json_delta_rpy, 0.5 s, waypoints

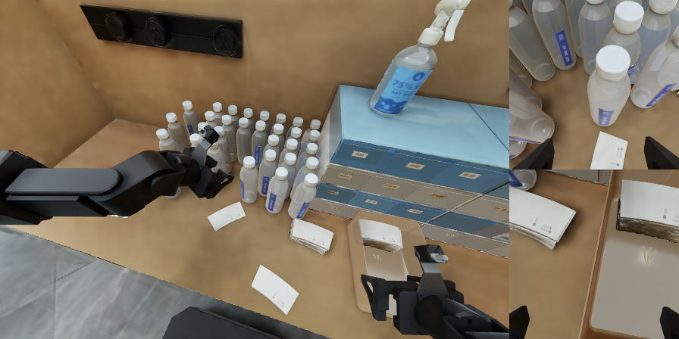R 489 -314 146, 56 14 -82, 25 -97 0, 94. L 612 97 210, 66 -38 -64, -50 -86 0, 64. Base. Camera 363 -51 571, 61 15 -78, 27 -96 3

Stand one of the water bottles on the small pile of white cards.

{"right": {"position": {"x": 0.0, "y": 0.0, "z": 0.1}, "rotation": {"roll": -0.1, "pitch": -0.1, "yaw": 0.0}, "grip": 0.95}, "left": {"position": {"x": 29.5, "y": -36.6, "z": 19.5}, "rotation": {"roll": -2.6, "pitch": -5.8, "yaw": -2.9}, "grip": 0.65}}
